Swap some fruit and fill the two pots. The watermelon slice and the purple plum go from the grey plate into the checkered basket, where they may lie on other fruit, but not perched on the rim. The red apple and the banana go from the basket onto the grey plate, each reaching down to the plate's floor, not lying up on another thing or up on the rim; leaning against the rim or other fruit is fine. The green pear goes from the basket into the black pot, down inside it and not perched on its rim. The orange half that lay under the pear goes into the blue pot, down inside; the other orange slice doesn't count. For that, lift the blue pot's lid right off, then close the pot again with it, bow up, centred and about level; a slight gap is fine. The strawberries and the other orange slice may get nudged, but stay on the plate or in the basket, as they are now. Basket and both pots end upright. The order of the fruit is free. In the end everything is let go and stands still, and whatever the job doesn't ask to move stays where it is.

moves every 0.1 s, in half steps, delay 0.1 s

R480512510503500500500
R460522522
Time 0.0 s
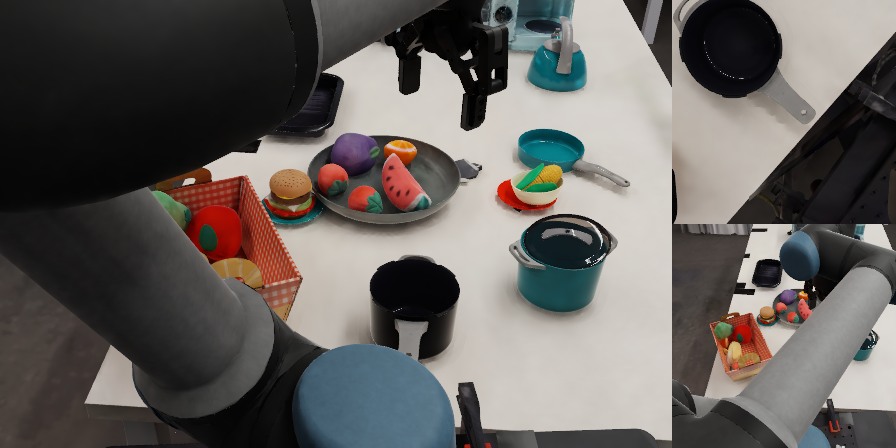C535 R524591432500600500558500418085

R424544541508496501500
R393560555511494504500
R363578571517490504500
R339592581522488504500
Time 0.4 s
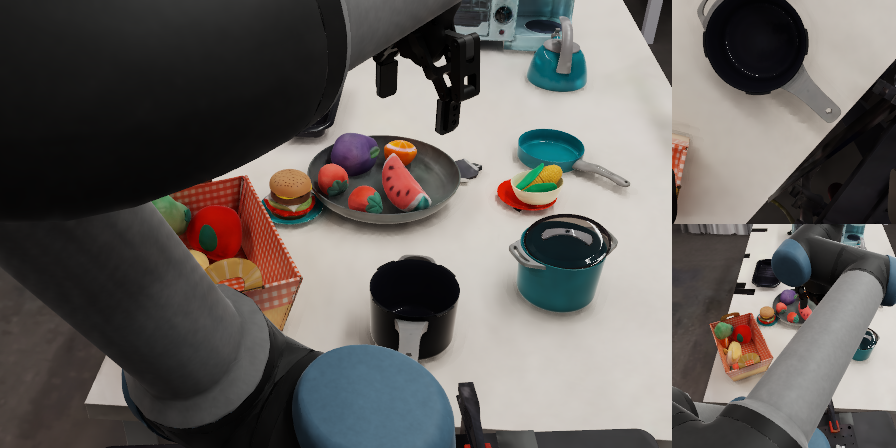C535 R515596438500600505559504419085

R325600589527486506500
R315606592529486506500
R310608593532484506500
R307608593532484506500
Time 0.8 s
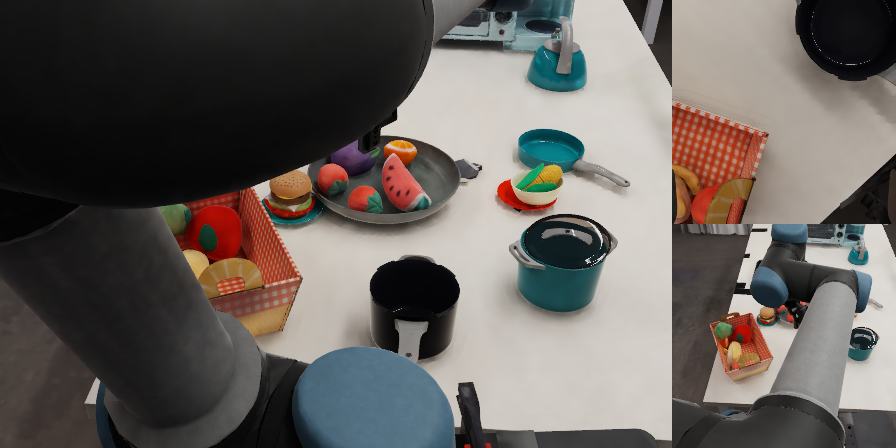C535 R495608449498599516563514424085

R307608593532484506500
R306608592532484506500
R306608592532484506500
R308610590529486506500
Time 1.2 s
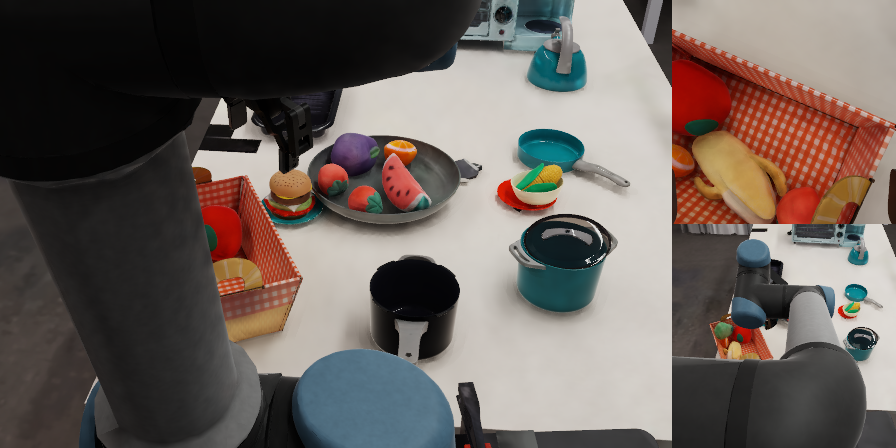C535 R472620462494595530568526431085

R319604585525488504500
R329598579522490504500
R356584566515492502500
R379572556513494502500
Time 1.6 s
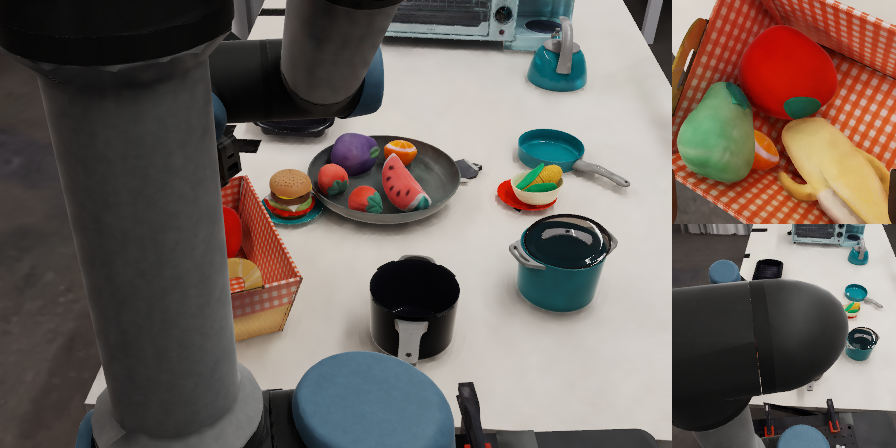C535 R451632472491591540571534438085

R417550536507496502500
R448534522
R472520511
R486512505
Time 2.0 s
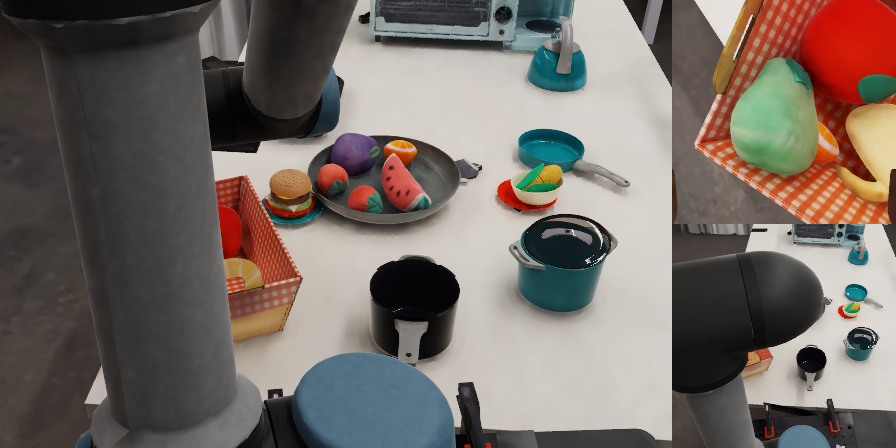C535 R441637477489590542571537440085

R494506502
R497504500
hold
hold
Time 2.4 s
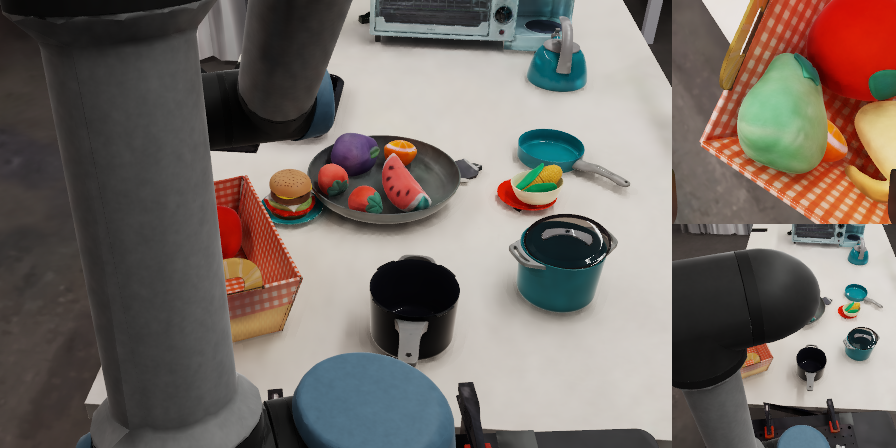C535 R440638477489590542571537440085

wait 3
R498520510500500497500
R495538518502502496500
R491566532503502492500
R489584542505502490500
R487594546503502492500
